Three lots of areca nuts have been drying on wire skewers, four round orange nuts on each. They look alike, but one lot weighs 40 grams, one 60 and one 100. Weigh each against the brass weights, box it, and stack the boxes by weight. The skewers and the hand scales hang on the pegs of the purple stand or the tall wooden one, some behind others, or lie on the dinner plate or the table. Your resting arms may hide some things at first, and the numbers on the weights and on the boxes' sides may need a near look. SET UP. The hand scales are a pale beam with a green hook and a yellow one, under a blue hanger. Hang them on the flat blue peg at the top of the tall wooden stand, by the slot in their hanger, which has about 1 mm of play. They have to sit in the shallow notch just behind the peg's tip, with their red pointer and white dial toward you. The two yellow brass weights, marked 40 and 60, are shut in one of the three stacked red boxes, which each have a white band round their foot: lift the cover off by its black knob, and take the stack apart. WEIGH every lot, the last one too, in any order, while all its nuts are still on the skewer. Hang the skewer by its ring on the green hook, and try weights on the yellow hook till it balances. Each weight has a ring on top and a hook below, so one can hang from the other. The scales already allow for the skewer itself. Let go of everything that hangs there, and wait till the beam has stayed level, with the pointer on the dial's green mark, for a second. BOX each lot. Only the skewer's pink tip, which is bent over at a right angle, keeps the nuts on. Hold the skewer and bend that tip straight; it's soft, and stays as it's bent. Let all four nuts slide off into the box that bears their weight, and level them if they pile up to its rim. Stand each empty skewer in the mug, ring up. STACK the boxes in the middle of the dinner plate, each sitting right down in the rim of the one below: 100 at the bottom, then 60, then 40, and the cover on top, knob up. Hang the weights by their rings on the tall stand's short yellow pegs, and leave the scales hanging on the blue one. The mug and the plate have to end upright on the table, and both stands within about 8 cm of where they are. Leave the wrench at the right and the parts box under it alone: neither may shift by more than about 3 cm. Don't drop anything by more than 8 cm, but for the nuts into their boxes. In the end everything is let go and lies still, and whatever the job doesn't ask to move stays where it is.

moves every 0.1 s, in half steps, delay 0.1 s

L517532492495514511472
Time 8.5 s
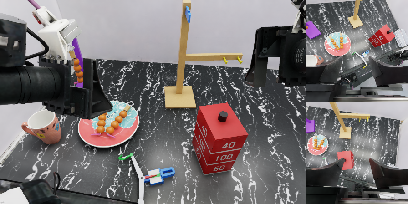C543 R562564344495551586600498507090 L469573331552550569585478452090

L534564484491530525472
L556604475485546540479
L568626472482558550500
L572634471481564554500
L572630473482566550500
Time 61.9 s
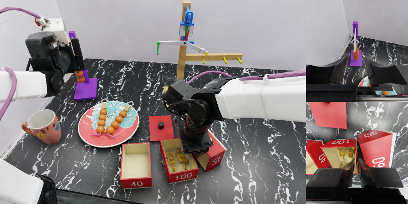C543 R526626334497594533598496518014 L428590405484513598599499516061

R499398476
R517414490492484499500
R538432505481470494500
R554456521469454490500
R563476528459442487500
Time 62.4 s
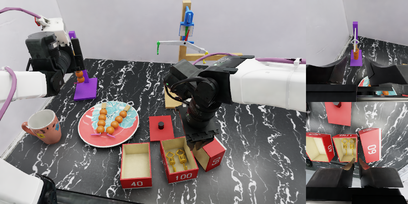C543 R528613336495595532597496525014 L428590405484513598599499516061

R556496519457438487500
R544500505457438489500
R523494491468452496500
R510486485478466501500
R502484482485480504500
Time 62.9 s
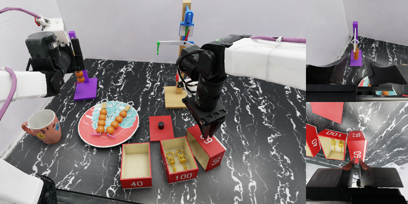C543 R537615341498599513586495550014 L428590405484513598599499516061

R498484484489486505500
R495486489491492505500
R495486491493492507500
R495488493495496505500
R497496496496498503500
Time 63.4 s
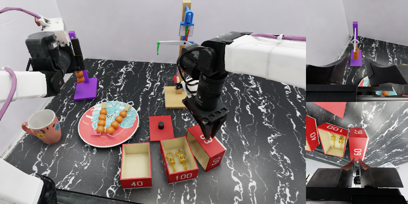C543 R536613340496599510584498554014 L428590405484513598599499516061

R500498496
hold
hold
hold
hold
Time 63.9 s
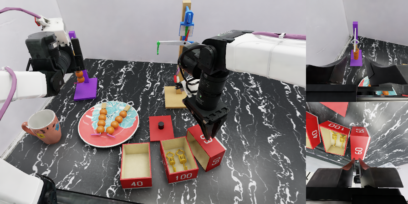C543 R536613339495599509584499554014 L428590405484513598599499516061

hold
R500502502500500500540
R500502502500500500540
R500502502500500500540
R500500502500500500527
R500500502500500500522
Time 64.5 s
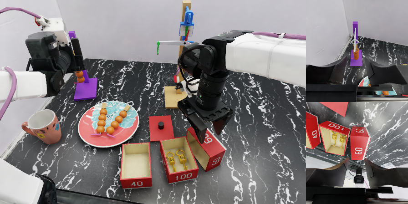C543 R536613339495600509584499554067 L428590405484513598599499516061

R500500502502500500511
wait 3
R508510503500508500500
R517520506500516500500
R516524504500514500500
R512526499500512500500
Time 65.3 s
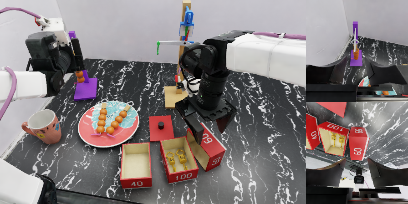C543 R538614340496600508586499551078 L428590405484513598599499516061

R504528497500506500500
R499532496
R499538496
R499542496
R498544498
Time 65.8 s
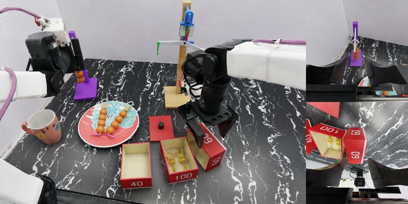C543 R539620340496600508587499550078 L428590405484513598599499516061

R496546498
R496536498
R496526498
R499518496
R499514494
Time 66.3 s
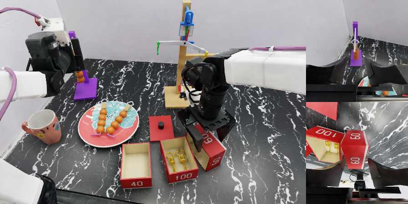C543 R538623341495599510587500550078 L428590405484513598599499516061

R501514492
R501512490
R501512490
R501508494
R498504498
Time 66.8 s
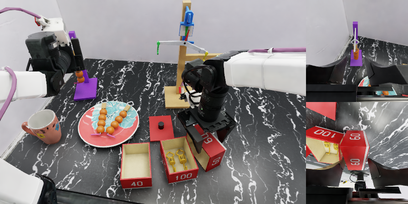C543 R539625340496600509587500549078 L428590405484513598599499516061

hold
hold
hold
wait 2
R500498500500500500468
R500498500500500500468
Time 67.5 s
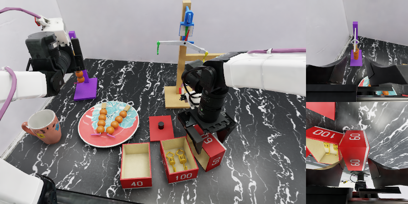C543 R539625340496600508588500548070 L428590405484513598599499516061

R500498500500500500477
R500498500500500500488
R500498500500500500488
R500498500500500500488
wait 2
R504488502
R505478505
R509468509
R513460512
R527458527
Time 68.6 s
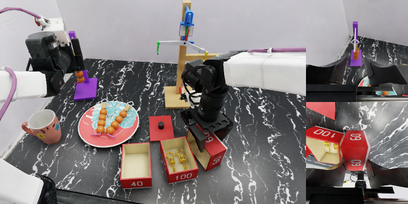C543 R539623340496600509588500548059 L428590405484513598599499516061

R542462537
R551464545
R555470547
R549474542498494498490
R546476538498492500490
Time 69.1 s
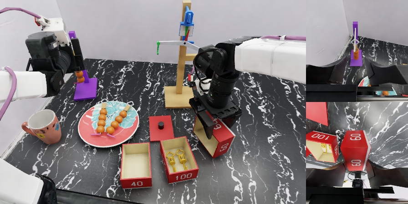C543 R547619349496599510589499546059 L428590405484513598599499516061

R530480522498492500490
R517484510498492500490
R506486501498494502490
R502488498
R500488500
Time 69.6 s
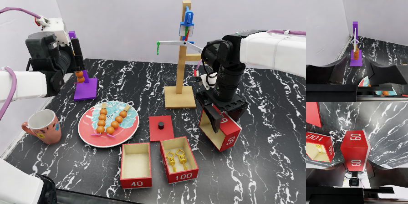C543 R551618352497600509588499547059 L428590405484513598599499516061

R500488502
R502488502
R502492502
R502496500
hold
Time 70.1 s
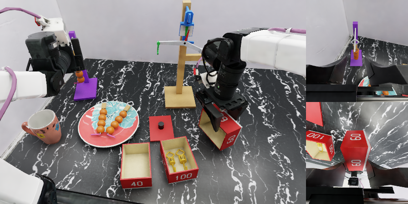C543 R551616352496600508587500549059 L428590405484513598599499516061

hold
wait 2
R498500502505514509490
R496500501510528519490
R494502503513544528490
R490500501516552534490
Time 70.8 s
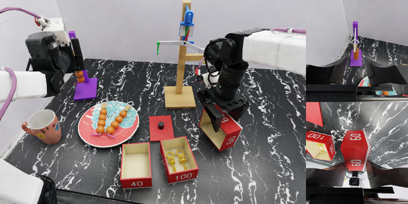C543 R552618351491599509592505538059 L428590405484513598599499516061

R483492506519556539490
R476492511521558541490
R474494515523558543490
R474496517523560543490
R473496519523560543490
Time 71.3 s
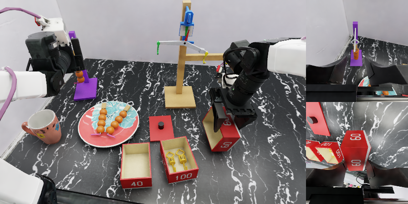C543 R551619349477595522597522507059 L428590405484513598599499516061

R473492523523560545490
R473490527525560545490
R474488527525560545490
R474488529525560545490
R476484531527560546490
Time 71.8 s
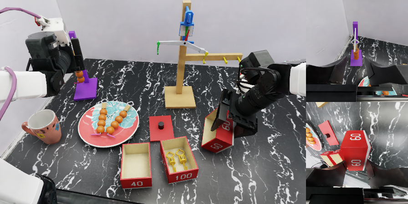C543 R549620349470588537590539479059 L428590405484513598599499516061

R474482531527558546490
R474480531527558546490
R476478533529558546490
R478478534529560544490
R482476534529562544490
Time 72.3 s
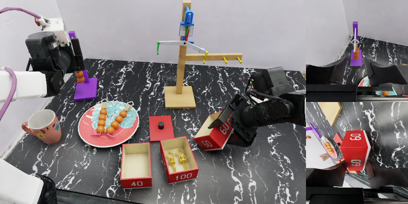C543 R547621349468578554568559455059 L428590405484513598599499516061

R483474536531562544490
R485470536531562542490
R489470537531562542490
R487476537530552536490
R485486536527542529490
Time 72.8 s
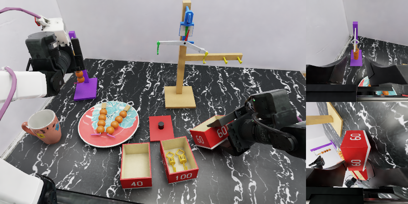C543 R545623350475568569539572443059 L428590405484513598599499516061

R485496536524528519490
R486506535521520513490
R491510527517514508490
R493506521517510508490
R496504514515508506490
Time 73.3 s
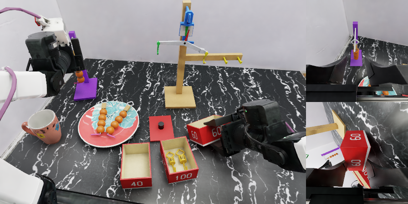C543 R543625355478562575528578444059 L428590405484513598599499516061

R499508508512506503490
R500508504510506503490
R500506502508506501490
R500506500506504501490
R500506498506504501490
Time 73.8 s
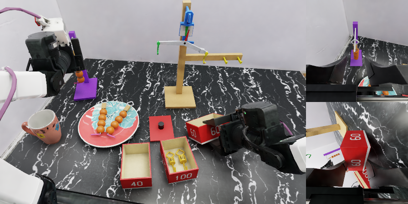C543 R543626356478560577527580446059 L428590405484513598599499516061

R500506498506504501490
R500506498506504501490
R500506498
R502504500
R502504500
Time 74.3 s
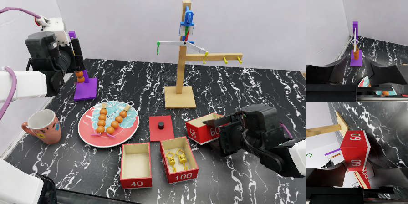C543 R542626356478558579526581448059 L428590405484513598599499516061

R504504499
R504504499
R502504498
R502504498
R502504498
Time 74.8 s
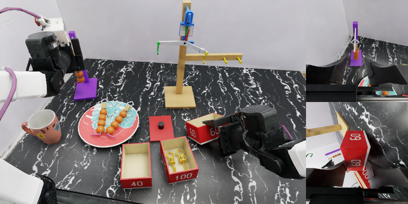C543 R542626356478557579525582448059 L428590405484513598599499516061

R502504498
R502504498
R502502498
R502502498498500498526
R502504498498500498526
R502502498498500500523
R498496500
R496494501
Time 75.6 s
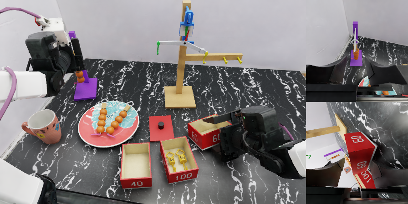C543 R544627355480559578526580446084 L428590405484513598599499516061

R496492503
R494492501
R494492501
R494494501
R499494496
R501494490
R504496486
R506492485
R506486487
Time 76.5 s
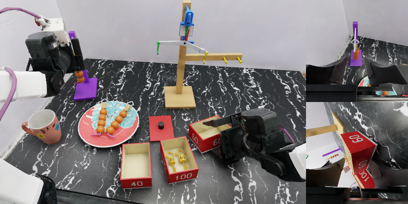C543 R544629352479560577527579445084 L428590405484513598599499516061

R506484487506500503500
R510484483506502503500
R513486477
R516488472
R518488468
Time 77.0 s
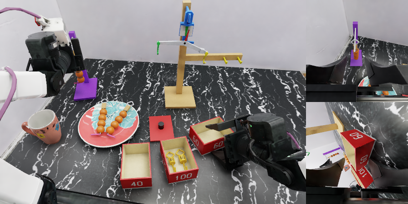C543 R545627348478558579526581448084 L428590405484513598599499516061

R518470470
R516456472
R515448480
R512448485494502497500
R509466495492502497500
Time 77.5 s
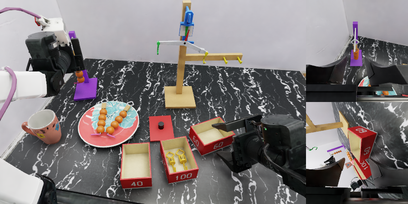C543 R547617344478555580525583450084 L428590405484513598599499516061

R506482497492502497500
R506496499492502497500
R504496500494502497500
R503488506
R501484508
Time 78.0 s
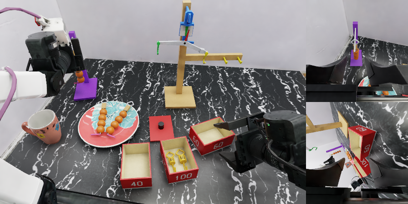C543 R548618342479559578526580446084 L428590405484513598599499516061

R501484510
R501490506
R502496502
hold
hold
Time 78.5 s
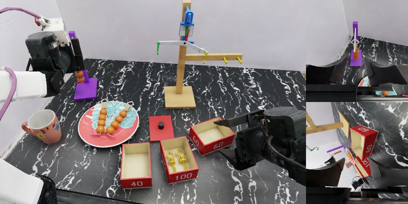C543 R548617343479559578526580446084 L428590405484513598599499516061

hold
hold
R498494500495488489460
R494490499489474478460
R479490493480456463460
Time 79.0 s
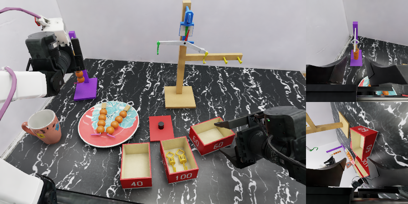C543 R548614344479560578529580447046 L428590405484513598599499516061

R462504479472442450483
R448526461463434441488
R444540449459430437500
R443544443457428436500
R449544441458430434500
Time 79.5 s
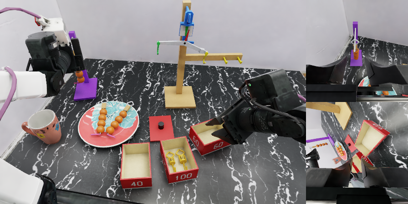C543 R536611344475578558571555456030 L428590405484513598599499516061

R455540442458432434500
R461536443460434433500
R469534444460434431500
R475532444461436427500
R479530445461436427500
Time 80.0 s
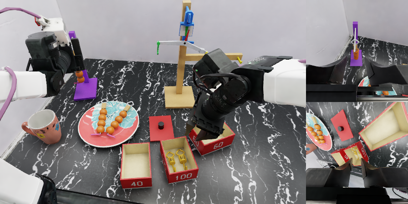C543 R524613341484592536595524481030 L428590405484513598599499516061

R483528443461436425500
R491528442463436427500
R497526445463438427500
R518542452469454440500
R537558462477470455500
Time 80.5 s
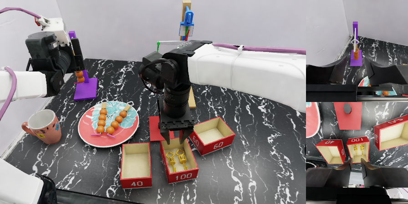C543 R512617336506598518598490520030 L428590405484513598599499516061

R553550466484486466500
R545532475489494476500
R534520482492496481500
R530518482492498483500
R530518482492498485500
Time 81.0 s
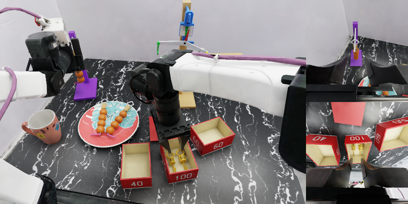C543 R514620335511598516596485525030 L428590405484513598599499516061

R528518481492500485500
R526518483492500485500
R520512486493500489500
R511508491497500494500
R507506495
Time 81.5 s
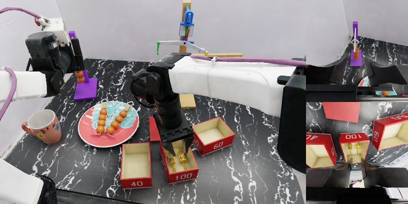C543 R518622333517598513595480525030 L428590405484513598599499516061

hold
hold
R496498501
R496498501
R496498501
R496498501
hold
R496498501
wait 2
R501512506500502500500
R506528513500504500500
R508542513
R512554516
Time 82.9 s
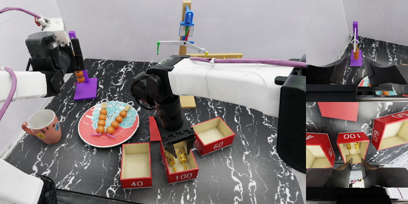C543 R519625332519598512595479525030 L428590405484513598599499516061

R512558516
R508554515
R504546515
R502538514
R502534514
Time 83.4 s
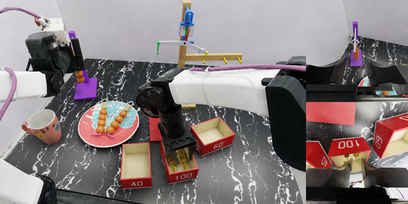C543 R521632333519597511595479524030 L428590405484513598599499516061

R504532513
R505524511
R505518509
R505512509
R505510507
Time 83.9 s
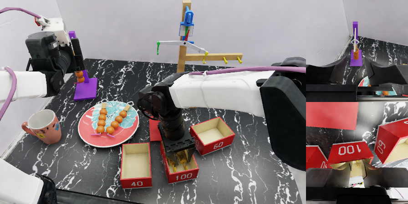C543 R520635334518598512595479524030 L428590405484513598599499516061

R505510505
R505510505
R506510503
R506506503
R506504501
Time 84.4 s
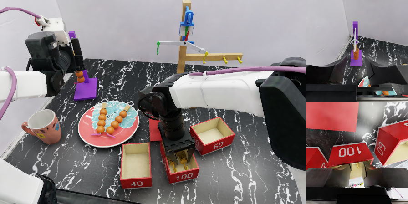C543 R521636335518598513595480524030 L428590405484513598599499516061

R504502500
hold
hold
R502500498500502500470
R502500498500502500470
R500500500500502500481
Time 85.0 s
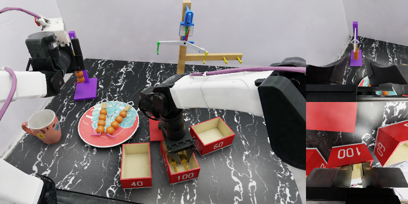C543 R521636335518598512595479524021 L428590405484513598599499516061

R500500500500500500481
R500500500500502500481
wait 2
R496488498
R493478495500500500490
R489456495
R485434492
R479404493
R475386491506498503490
R496392514526500505490
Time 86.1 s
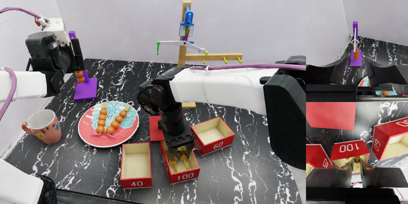C543 R519627336518597513595479523021 L428590405484513598599499516061

R520404535543500507490
R535412557563500512490
R537408579578500518490
R528408600588498523490
R524410616594498524490
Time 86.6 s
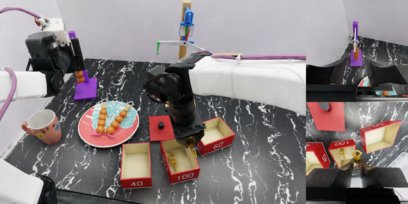C543 R529617343516590541596475516021 L428590405484513598599499516061

R521412622596496524490
R517408625598496524490
R515398627602496527490
R512388630603496527490
R510378630607496527490
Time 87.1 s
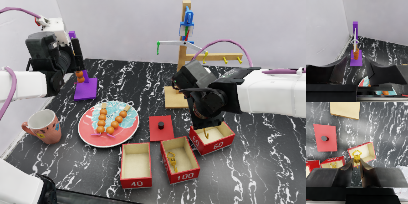C543 R539613359510564576597477508021 L428590405484513598599499516061

R508368630609494528490
R508360628611494530490
R511348624613494530490
R513340621615494532490
R514340617615492532490
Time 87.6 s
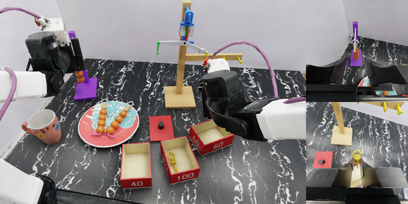C543 R546606375506529595598482499021 L428590405484513598599499516061

R504362601600490526490
R494376584588488523490
R476390566570486519490
R460400549554486517490
R456402533543486513490
